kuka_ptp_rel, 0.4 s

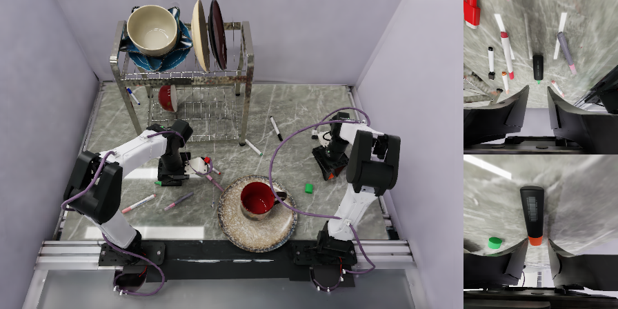R joints -12 110 67 -49 0 -33, 289 -380 14, -2 0 -100, 38 -93 0, 47. L joints -27 94 62 -58 1 63, 252 209 69, 0 -4 -100, -100 -1 0, 43. Camera -184 8 956, 51 -2 -86, -1 -100 2

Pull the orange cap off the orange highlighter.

R: PTP_REL {A1 -0.12, A2 0.17, A3 1.01, A4 -1.07, A5 0.03, A6 0.37}
R: GRIP(43.7)
L: GRIP(43.8)
